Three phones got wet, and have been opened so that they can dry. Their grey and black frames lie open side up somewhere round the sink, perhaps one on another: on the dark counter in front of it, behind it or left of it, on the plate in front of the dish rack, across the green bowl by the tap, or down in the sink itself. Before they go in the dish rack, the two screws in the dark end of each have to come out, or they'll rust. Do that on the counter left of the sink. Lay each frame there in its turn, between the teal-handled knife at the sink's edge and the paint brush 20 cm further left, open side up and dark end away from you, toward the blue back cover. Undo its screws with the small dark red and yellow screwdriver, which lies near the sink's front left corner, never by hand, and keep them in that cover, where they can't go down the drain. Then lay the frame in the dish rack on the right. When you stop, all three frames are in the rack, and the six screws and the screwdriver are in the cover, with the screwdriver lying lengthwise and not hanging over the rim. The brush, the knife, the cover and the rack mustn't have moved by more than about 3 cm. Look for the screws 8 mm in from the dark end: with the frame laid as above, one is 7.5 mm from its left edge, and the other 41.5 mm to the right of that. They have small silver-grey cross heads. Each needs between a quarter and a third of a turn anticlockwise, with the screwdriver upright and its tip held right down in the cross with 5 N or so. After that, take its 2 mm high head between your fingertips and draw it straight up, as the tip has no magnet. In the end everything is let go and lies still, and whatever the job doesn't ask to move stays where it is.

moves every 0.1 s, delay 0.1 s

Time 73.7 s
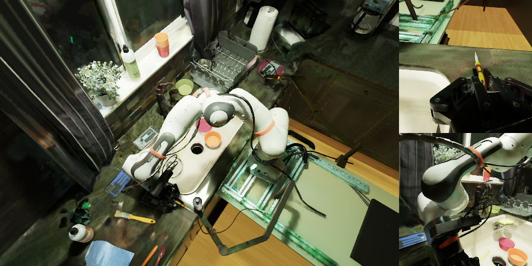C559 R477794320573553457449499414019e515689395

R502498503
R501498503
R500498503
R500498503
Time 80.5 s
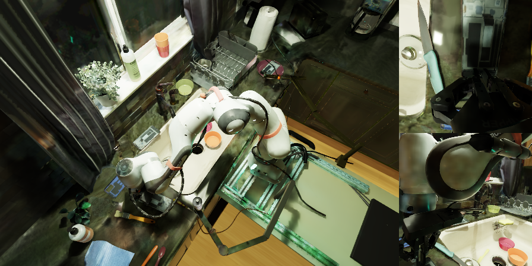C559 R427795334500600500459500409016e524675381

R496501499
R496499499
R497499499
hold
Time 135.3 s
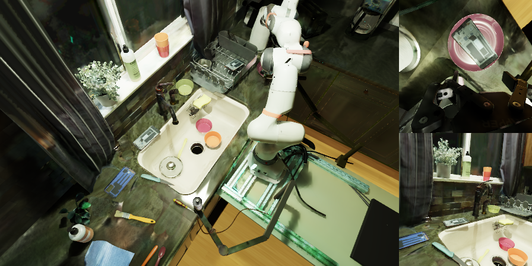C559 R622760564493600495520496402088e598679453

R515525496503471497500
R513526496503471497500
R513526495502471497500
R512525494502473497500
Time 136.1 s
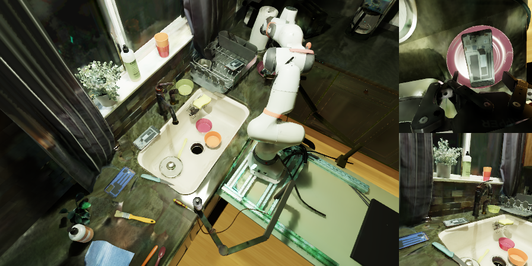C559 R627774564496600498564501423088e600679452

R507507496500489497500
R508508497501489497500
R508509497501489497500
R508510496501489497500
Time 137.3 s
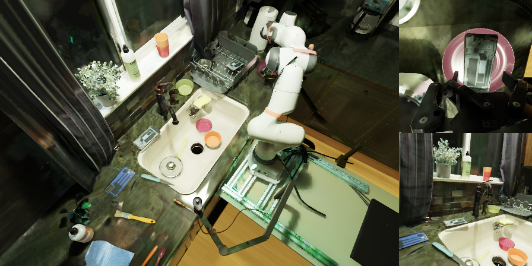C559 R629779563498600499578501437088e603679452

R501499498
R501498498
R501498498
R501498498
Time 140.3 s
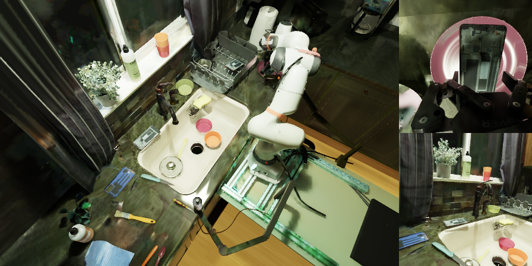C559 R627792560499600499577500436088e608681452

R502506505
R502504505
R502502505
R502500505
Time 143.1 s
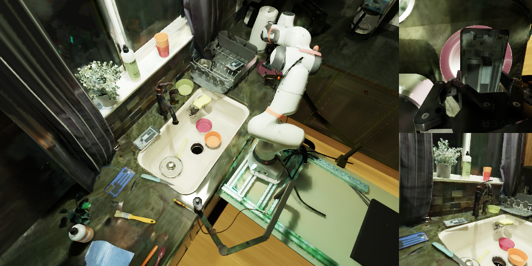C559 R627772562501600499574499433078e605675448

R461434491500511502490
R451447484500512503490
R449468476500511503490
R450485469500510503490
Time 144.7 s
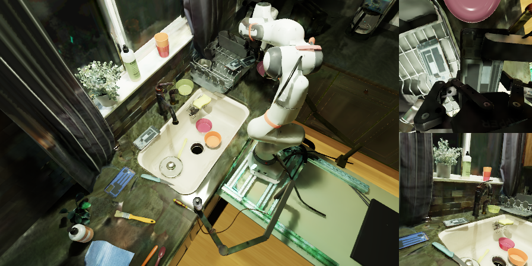C559 R580751531501600496549496413078e588651419

R466501459504508503490
R468501458504508503490
R469501457504508503490
R471501457504508503490
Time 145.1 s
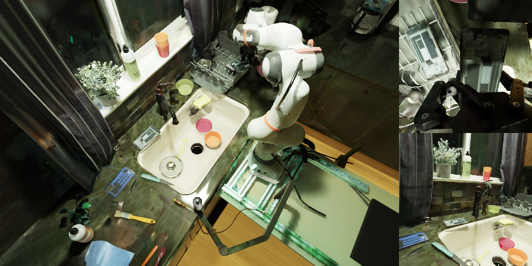C559 R571751520501600497544496410078e585648409

R472501456504509502490
R474501455504509502490
R474501456504508503490
R475501455504508503490
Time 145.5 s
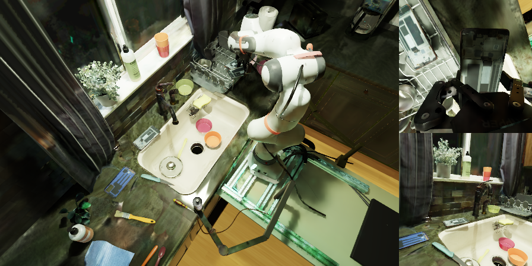C559 R563752507502600496537496407078e582645398

R476501455504508503490
R476501456504508503490
R476501456505508503490
R475500457505508503490e502502450
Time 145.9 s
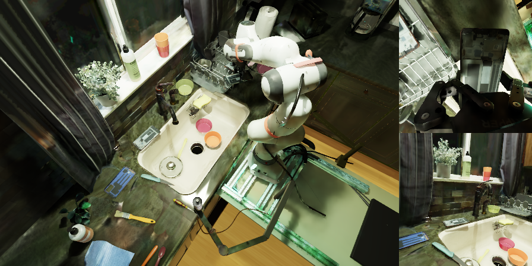C559 R556753493501600496531496405078e580645386

R476500457505508503490e504504451
R475500457505508503490
R475500457504508504490
R476500458504508504490
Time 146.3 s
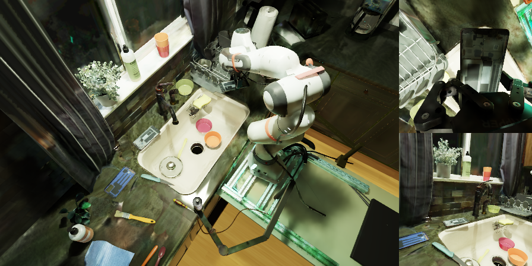C559 R549753480502600497525496403078e580646375

R476500458504508504490
R475500456504508503490
R475500456504508503490
R475499455503508503490
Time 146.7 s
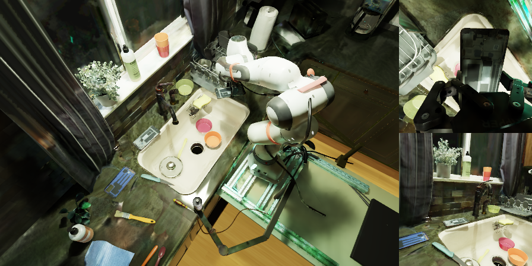C559 R543754468501600498518498402078e581648363

R476499454503508503490
R477499454502508503490
R476499454502508503490e520518459
R476499455502508503490e522519462
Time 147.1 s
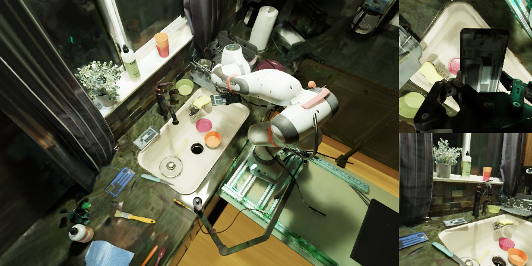C559 R536755454502600498511498401078e584652353

R475499455502507504490
R475499455502507504490
R475499455502507504490
R475499455502507503490
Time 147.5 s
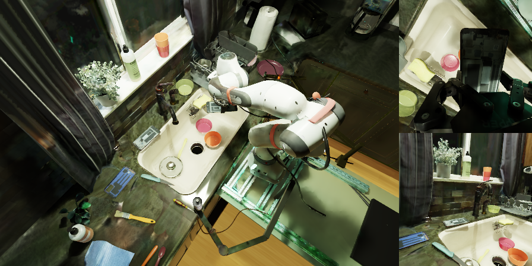C559 R529755441501600499504499400078e590656345

R475499455502507503490
R474499455502508504490
R474499456501508504490
R474500456501507504490
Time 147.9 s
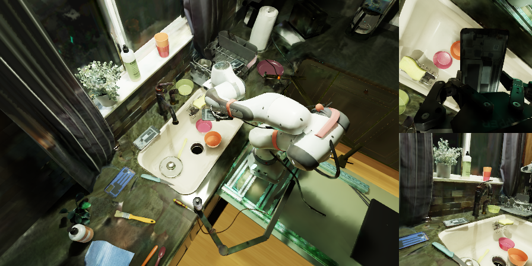C559 R523756428501600500497500400078e595661338

R474500456501507504490
R474500455501507504490
R473501455501507504490
R472502455501507503490
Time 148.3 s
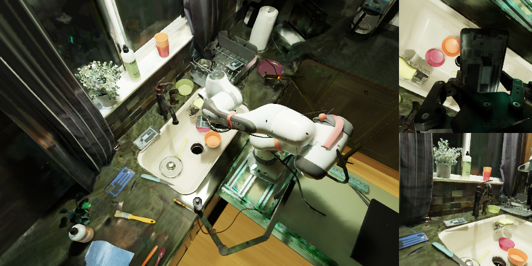C559 R516757415501600500491500400078e600665334

R471502456500507503490
R469502456500507503490
R466501456499507504490
R464501456499507504490e502500501
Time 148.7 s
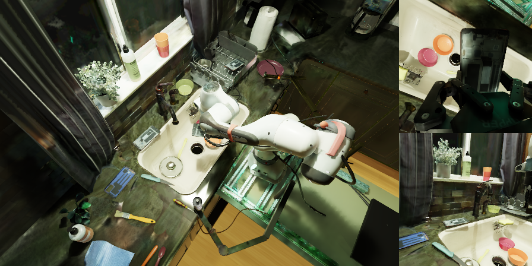C559 R510759403501600502484502401078e603668331

R462502456499507504490e498497503
R460503457498506504490
R460505459498506504490
R465504469498504504490
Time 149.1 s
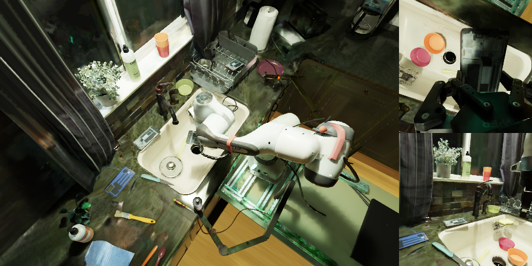C559 R503761392501600503477503403078e604669330

R467504473497504504490
R469503477497503504490
R469503479497503504490
R470503481497503504490
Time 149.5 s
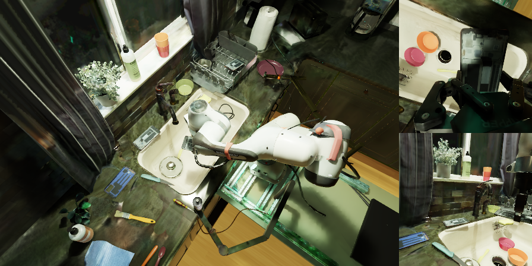C559 R498762386501600504474504404078e602668331

R472502483497503504490
R474501486497502504490
R476500487497502504490
R477500488497502504490
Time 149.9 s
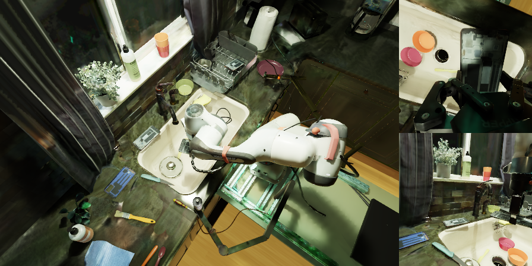C559 R495764382501600504472504404078e600667331

R477500488497502504490
R477500488497501504490
R479499490497501504490
R481498492497501504490
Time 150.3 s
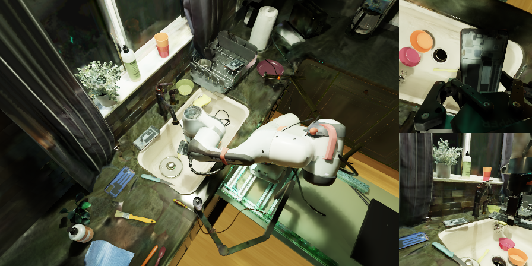C559 R493765380501600504471504404078e599667331

R482498493497501504490
R483497494497500504490
R483498494497500504490
R483497494497500504490
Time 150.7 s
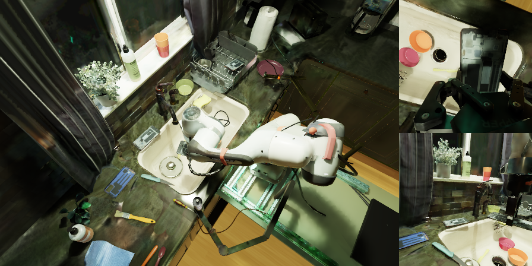C559 R492764380500600503470503405078e598667331

R486498495497500503490
R491499497
R496500499
hold
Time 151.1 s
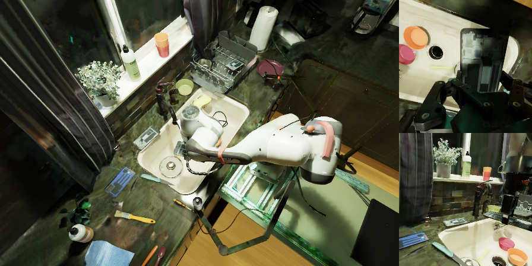C559 R489764379498600501469500405078e597666332

hold
hold
hold
hold
Re504493509
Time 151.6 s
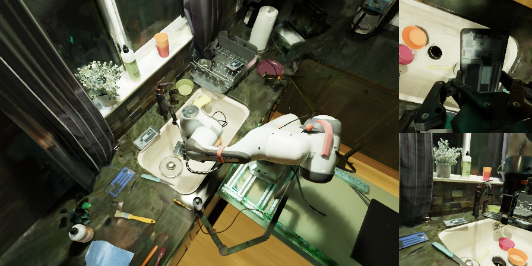C559 R489764379498600500470499405078e596665333

Re505484521
Re506475533
R504500500e506469544
R505502499e505466551
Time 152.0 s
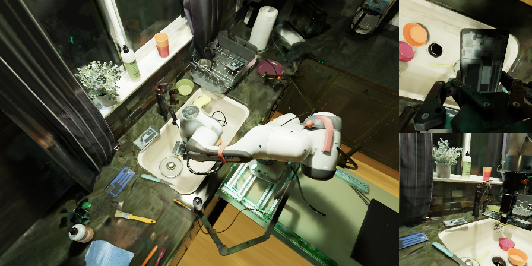C559 R488763379496600502471501404078e597661338

R504504499e502467554
R502504499e499471553
R500503500e498475551
Re499480548
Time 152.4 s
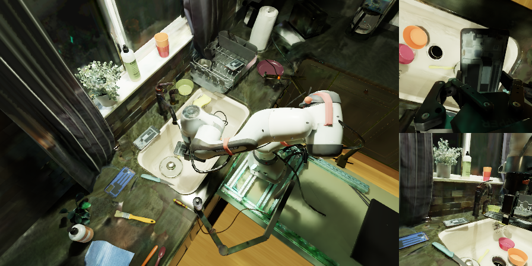C559 R490764379498600500470499405078e598653353

R498498500e501483546
R498496500e502486545
R499496500e503489545
R500497501e503491546
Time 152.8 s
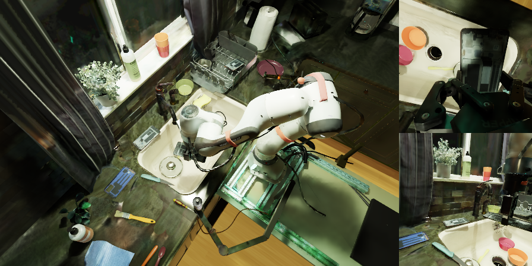C559 R489764379498600500470499405078e597647367

R500498501
hold
hold
R500500503
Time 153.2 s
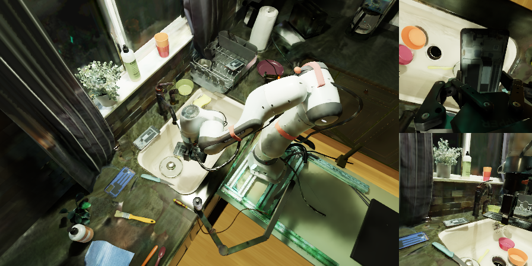C559 R489764378498600500470499405078e598646375

R500500503
hold
hold
hold
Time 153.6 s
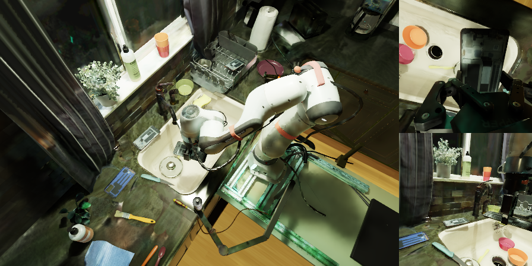C559 R489764379498600501470500405078e598646376

hold
R491504490500502500490
R481509480500504500490
R472513471500505500490
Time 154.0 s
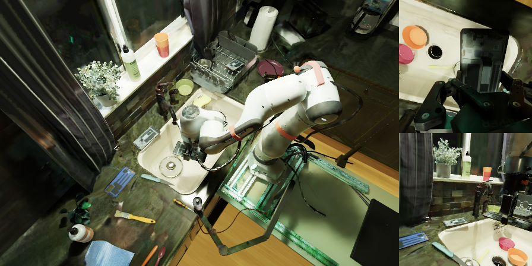C559 R488765378497600501468500405078e595645376

R465515465500505499490
R461515462499506499490
R459515463499506498490
R459515464498507498490
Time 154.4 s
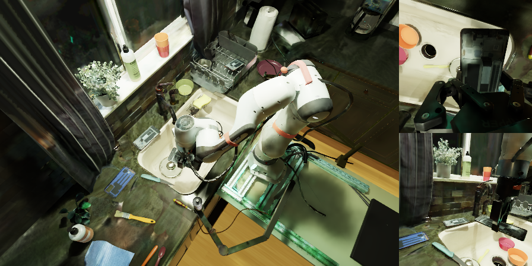C559 R480769368496600502463501407078e585645378

R458515465498507499490
R458515466498507499490
R458515465498507499490
R458515465498507499490
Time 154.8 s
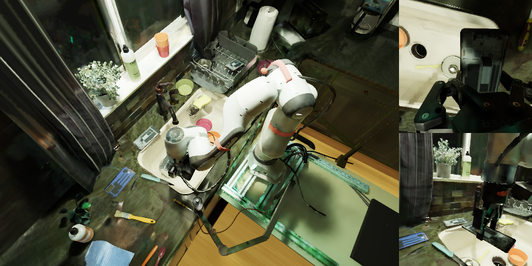C559 R470774358496600503457501410078e571646381

R458514464498507499490
R458514464497507498490
R458514462497507498490
R458514462497507498490
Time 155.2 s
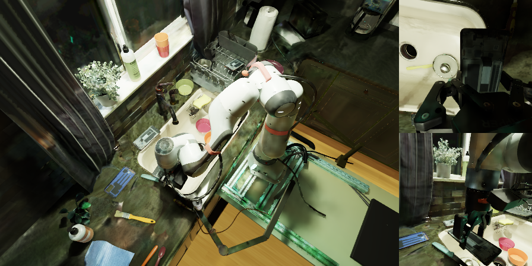C559 R460778349495600502452500412078e557650383

R459514463498507498490
R460514464499507498490
R461514466500508497490
R461514467500508497490
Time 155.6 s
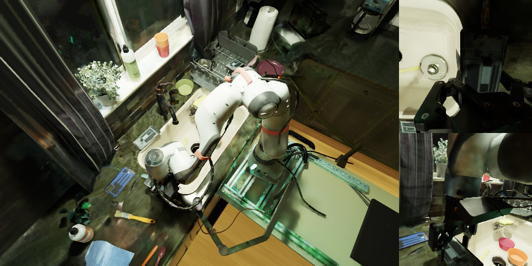C559 R450783338495600501446498416078e545657384

R460513468500508497490
R464517473500507497490
R469520479501506498490
R475519485501504498490
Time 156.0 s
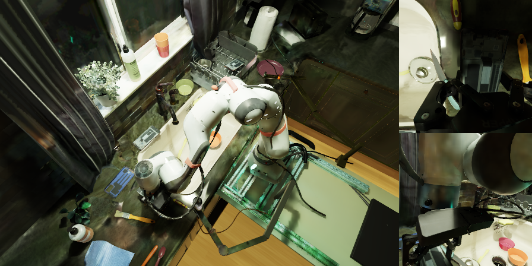C559 R441789329495600500441497419078e535664382

R482518492501503498490
R488515497501502498490
R491512501
R492508502
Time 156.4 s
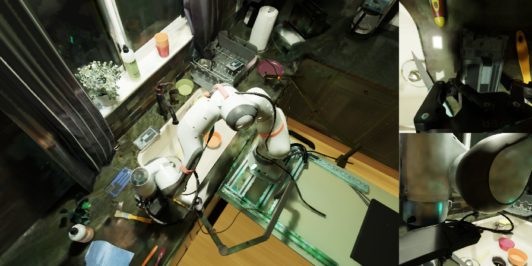C559 R439796326496600501440499420078e529670380

R493506502
R493503501
R493503501
R493503500
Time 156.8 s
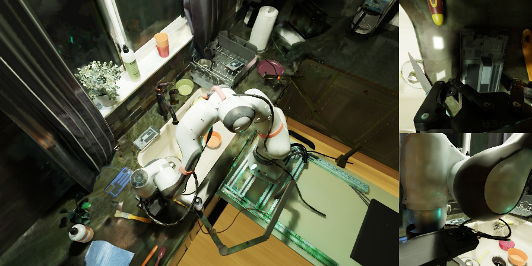C559 R439798327497600502440500420078e527671380

R492502500
R492501500
R493502500
R493502500
R493502501
R493502501
R493502501
R494502500499501500514
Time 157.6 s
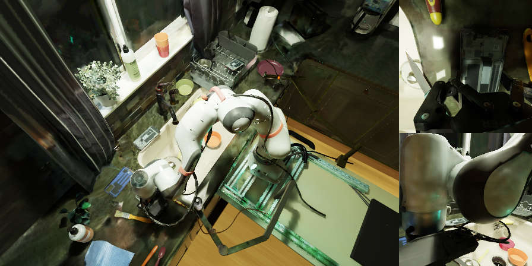C559 R438799327497600502440500420078e527672379

R495502500499501499510
R497502501499500499510
R499502501500500499510
hold
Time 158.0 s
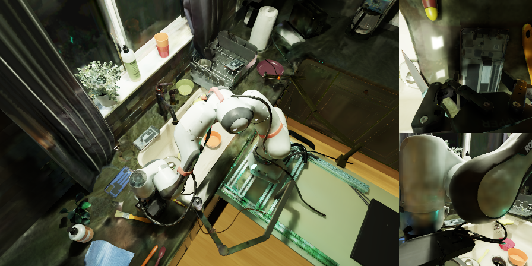C559 R436800327497600502439499421088e526673379

R502499500
R502499500
R502499500
R502499500
R502499500
R502499500
R502499500
R502499500
R502499500
R502499500
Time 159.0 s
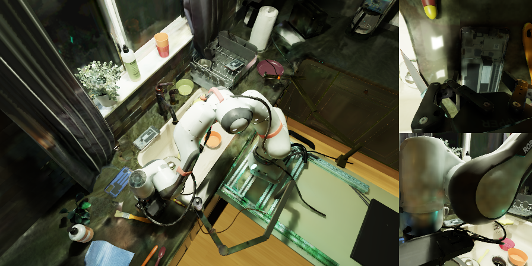C559 R436800327497600502439499421088e526673379

R506483500498500497500
R509467499497500495500
R517464498493499489500
R522464499490498484500
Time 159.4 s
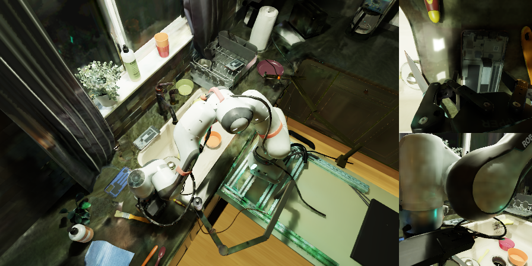C559 R439797326502600500440501420088e526672381

R527471500488497481460
R529478500486497479460
R529483498485498479460
R528486496485498479470
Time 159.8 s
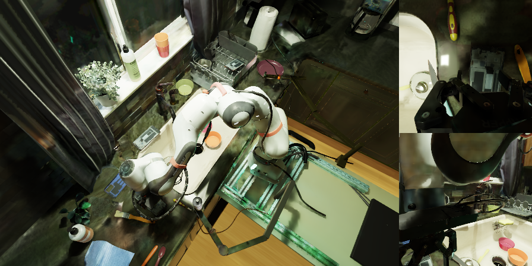C559 R448789326523597489443505418065e527672385

R527489494484498479481
R526491493484499479491
R525494492483499479500
R525495493483499479500
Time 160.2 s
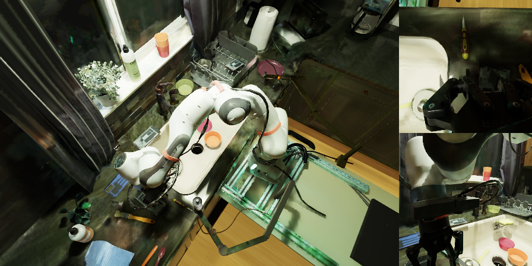C559 R458787325544587478447506416045e524675389

R525497493483499478500
R524497493483500479500
R514497494487501485500
R511498494488501487500
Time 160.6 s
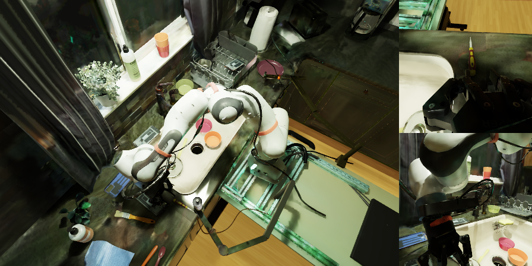C559 R466788324561572468450504414045e520681393

R510496494490501488500
R511495494490501489500
R508495495492502490500
R507495497493502492500
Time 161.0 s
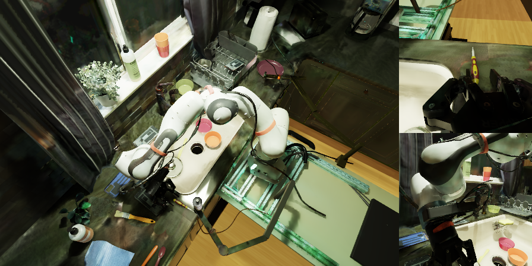C559 R471788323569562463451503413045e517686396

R505495498493502492500
R505495498493502492500
R503495498495502494500
R502495498495502495500
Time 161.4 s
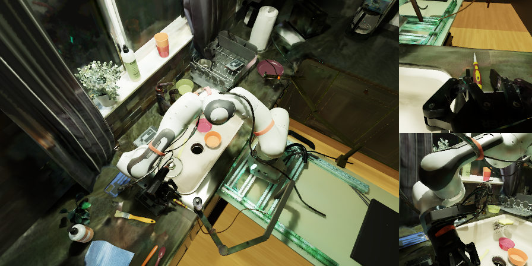C559 R474788323574554460452502412045e515690397

R501495498496502495500
R500494498497502497500
R498494499498503498500
R497494499498503499500
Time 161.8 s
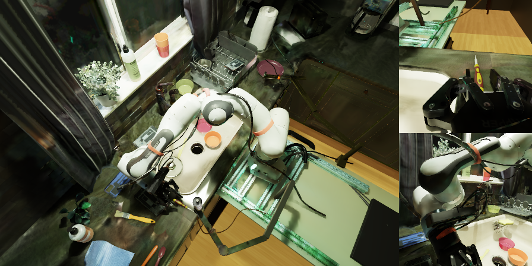C559 R475789323576551459452501412046e514692397

R496493499499503499500
R496494500
R496494500
R497495500
